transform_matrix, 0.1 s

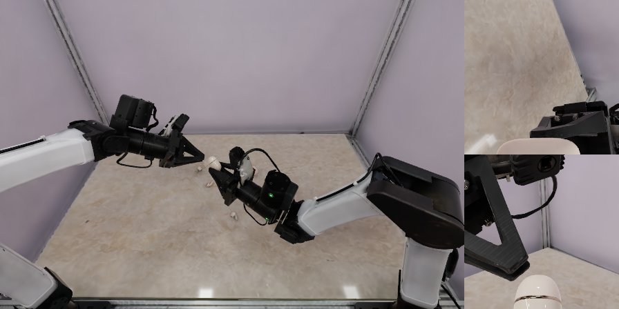R 287 38 231, 63 77 14, 78 -63 -5, 23. L 301 84 263, 18 -86 -48, -36 -51 78, 7. Camera -153 -16 674, 75 2 -67, 1 -100 -2
right matrix: -0.050 0.778 0.627 0.287 -0.137 -0.627 0.767 0.038 0.989 -0.047 0.138 0.231; gripper: 0.023
left matrix: 0.916 -0.361 0.176 0.301 -0.034 -0.506 -0.862 0.084 0.401 0.783 -0.476 0.263; gripper: 0.007

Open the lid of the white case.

right matrix: -0.048 0.783 0.620 0.286 -0.131 -0.621 0.773 0.038 0.990 -0.044 0.132 0.231; gripper: 0.000
left matrix: 0.921 -0.345 0.180 0.286 -0.026 -0.517 -0.856 0.083 0.388 0.783 -0.485 0.254; gripper: 0.006
